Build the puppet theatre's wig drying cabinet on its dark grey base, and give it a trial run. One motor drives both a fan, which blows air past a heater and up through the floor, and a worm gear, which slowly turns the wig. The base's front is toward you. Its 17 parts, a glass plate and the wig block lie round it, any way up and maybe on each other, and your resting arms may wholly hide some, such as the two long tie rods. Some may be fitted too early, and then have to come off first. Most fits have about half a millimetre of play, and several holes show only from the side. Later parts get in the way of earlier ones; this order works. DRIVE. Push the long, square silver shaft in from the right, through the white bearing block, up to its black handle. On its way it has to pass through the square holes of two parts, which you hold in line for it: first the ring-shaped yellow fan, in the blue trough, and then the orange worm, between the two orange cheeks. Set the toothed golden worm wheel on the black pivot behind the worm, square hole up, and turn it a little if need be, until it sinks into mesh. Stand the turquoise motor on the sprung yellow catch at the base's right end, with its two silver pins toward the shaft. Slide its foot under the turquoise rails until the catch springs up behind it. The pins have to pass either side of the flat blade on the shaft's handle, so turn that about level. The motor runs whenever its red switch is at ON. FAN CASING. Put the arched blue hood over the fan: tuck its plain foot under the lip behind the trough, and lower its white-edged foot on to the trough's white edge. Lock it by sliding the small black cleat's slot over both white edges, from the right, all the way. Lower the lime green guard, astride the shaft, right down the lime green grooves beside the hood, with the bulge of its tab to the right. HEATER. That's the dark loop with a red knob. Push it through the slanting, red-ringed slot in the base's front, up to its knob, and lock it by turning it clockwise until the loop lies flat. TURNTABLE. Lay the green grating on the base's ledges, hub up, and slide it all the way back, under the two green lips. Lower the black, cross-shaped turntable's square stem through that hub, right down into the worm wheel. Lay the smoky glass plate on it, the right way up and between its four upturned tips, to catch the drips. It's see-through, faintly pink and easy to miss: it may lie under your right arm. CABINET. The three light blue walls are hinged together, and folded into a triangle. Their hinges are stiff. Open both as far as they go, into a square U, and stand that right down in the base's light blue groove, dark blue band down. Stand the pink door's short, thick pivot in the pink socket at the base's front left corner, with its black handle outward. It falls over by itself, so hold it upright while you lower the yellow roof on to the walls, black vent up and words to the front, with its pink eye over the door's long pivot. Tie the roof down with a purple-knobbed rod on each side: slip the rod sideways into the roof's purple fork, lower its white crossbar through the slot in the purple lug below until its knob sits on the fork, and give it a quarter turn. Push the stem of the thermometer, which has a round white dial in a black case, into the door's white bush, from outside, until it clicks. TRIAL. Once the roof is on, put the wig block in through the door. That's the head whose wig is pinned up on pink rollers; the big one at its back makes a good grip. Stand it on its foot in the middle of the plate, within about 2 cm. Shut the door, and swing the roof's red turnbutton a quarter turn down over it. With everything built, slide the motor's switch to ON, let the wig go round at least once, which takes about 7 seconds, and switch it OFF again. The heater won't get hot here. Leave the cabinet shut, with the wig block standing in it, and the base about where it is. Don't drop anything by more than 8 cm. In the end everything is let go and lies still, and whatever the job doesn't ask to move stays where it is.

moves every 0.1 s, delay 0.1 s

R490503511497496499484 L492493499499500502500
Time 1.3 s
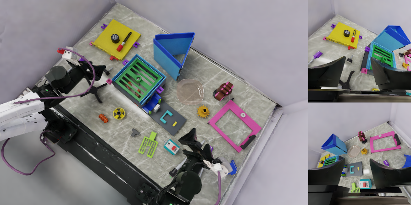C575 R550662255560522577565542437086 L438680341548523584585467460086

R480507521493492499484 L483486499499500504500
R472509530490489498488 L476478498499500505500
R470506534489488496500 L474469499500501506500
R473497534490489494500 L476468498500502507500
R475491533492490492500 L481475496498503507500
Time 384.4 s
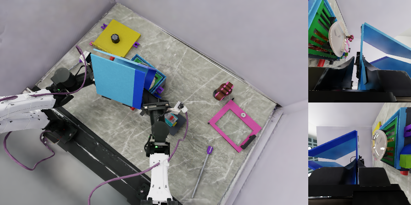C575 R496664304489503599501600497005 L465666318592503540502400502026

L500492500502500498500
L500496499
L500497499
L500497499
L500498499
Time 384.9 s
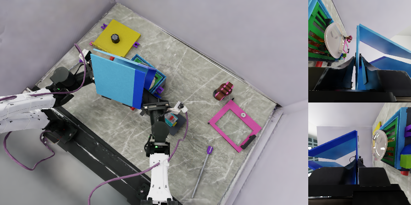C575 R496664304489503599501600497005 L465664319591500540500400501026

hold
hold
hold
hold
L500500500500500500474
L500500500500500500474
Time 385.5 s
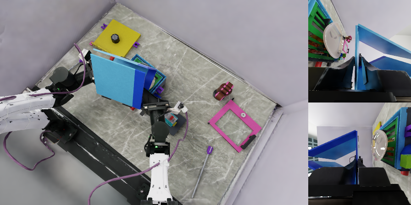C575 R496664304489503599501600497005 L465663319591500540500400500021

L500500500500500500485
hold
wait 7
R500504500499500500521
R500506500497500499521
R500506500497500499519
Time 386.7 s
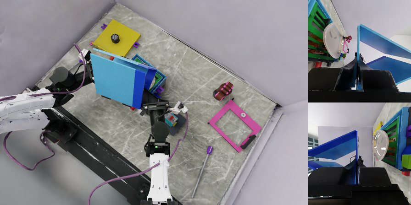C575 R496663303489502599500600498006 L465663319592500540500400500005

R500507499
R500510499497500499500
R500512499496500499500
R508513496496500499500
R517513493496500499500
R525513490495500499500
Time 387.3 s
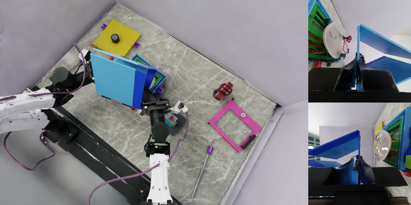C575 R496661303488501599500600499025 L465663319592500540500400500005

R530515487494500498500
R523520488489497492500 L487497503501500501496
R515524490484494487500 L475493507
R504528494481492483500 L464488502506503506496
R498529499479491482500 L458485496509506510496
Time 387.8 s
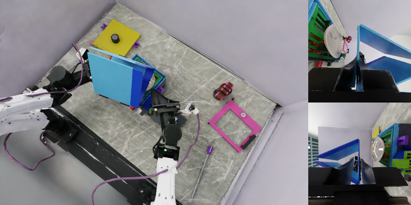C575 R506660301488505599507600496025 L461661321591499542500400498005

R496530499480492484500 L467492487508509513496
R497535498479492484500 L470494481508512516496
R497536496477492483500 L470499478508513519496
R498532496480494486500 L475505481505511518496
R498532496479494484500 L472504480506512519496
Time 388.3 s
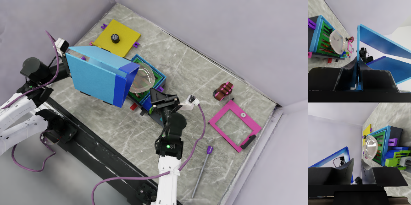C575 R505662302482523596527595482025 L446651320592502539511403480005

R499537495477493482500 L469504478507513520496
R499536495480494486500 L476508481503512516496
R497538496478493484500 L474507483505512516496
R496546495475493483500 L475510481506514518496
R496548497472493480500 L471509484508515520496
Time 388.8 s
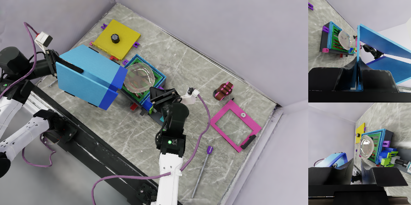C575 R505662303481538591545585474025 L435648317593515534527411464005

R497546496472492478500 L469507488510515520496
R499546493471492477500 L472514486509516520496
R500548490471492476500 L474517484508517519496
R501548488470493476500 L476516483509517518496
R501548486470493475500 L477513483509517517496
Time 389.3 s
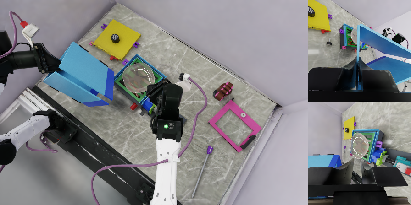C575 R503665307484559579567565464025 L423648321589535530546431444005

R502547486470493475500 L479513487510516517496
R504545485470493475500 L479516491510514518496
R505544484469493474500 L481521496510513518496
R506543483469493474500 L482523500510512518496
R506542481470493475500 L485529508510512518496
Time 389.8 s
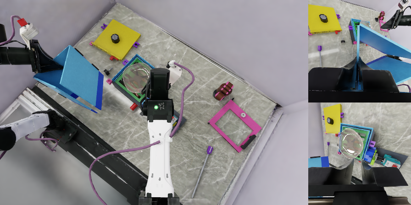C575 R501670309496577564584537460025 L415651323583550526549458424005

R507541479470493475500 L487533514511511518496
R508538477473494478500 L490538519511511518496
R509534478475495480500 L493542523512510518496
R509530477479497485500 L496536515506508513496
R509526479483499489500 L496534515505506511496
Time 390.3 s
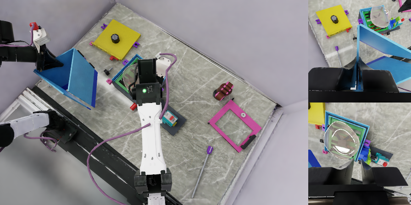C575 R500676310509587549592511463025 L410661331572563528546486412005

R508524480486500492500 L496531515505505510496
R507523482487500494500 L498528509503504507496
R505522485488500495500 L499530505500504505496
R504522486489500496500 L500528502499503503496
R503519488490501496500 L501529500498503503496
